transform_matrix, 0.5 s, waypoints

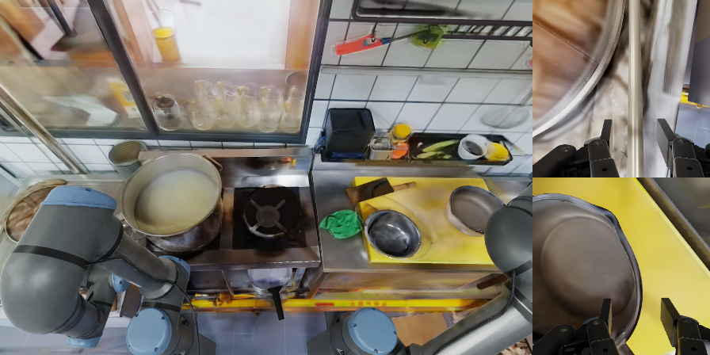R 368 -977 140, 19 23 -95, -62 -72 -30, 45. L 212 568 -32, 20 5 -98, 18 -98 -1, 40. Camera -88 -2 1091, 57 -2 -82, -1 -100 1
right matrix: 0.760 -0.622 0.189 0.368 -0.650 -0.724 0.232 -0.977 -0.008 -0.299 -0.954 0.140; gripper: 0.045
left matrix: 0.963 0.176 0.205 0.212 0.170 -0.984 0.046 0.568 0.209 -0.009 -0.978 -0.032; gripper: 0.040

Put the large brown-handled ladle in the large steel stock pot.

right matrix: 0.765 -0.614 0.193 0.368 -0.644 -0.727 0.238 -0.976 -0.006 -0.306 -0.952 0.140
left matrix: 0.963 0.175 0.203 0.212 0.170 -0.984 0.044 0.567 0.208 -0.008 -0.978 -0.031; gripper: 0.000
